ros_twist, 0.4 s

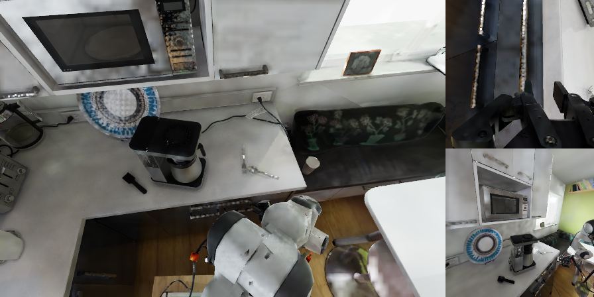R 421 -161 3, 57 61 -55, 64 9 76, 32. Camera 110 -3 1000, 55 0 -84, 0 -100 0

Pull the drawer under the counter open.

twist: {linear: {x: 0.018, y: 0.037, z: -0.111}, angular: {x: 0.02, y: -0.29, z: -0.04}}
gripper: {position: 0.032}
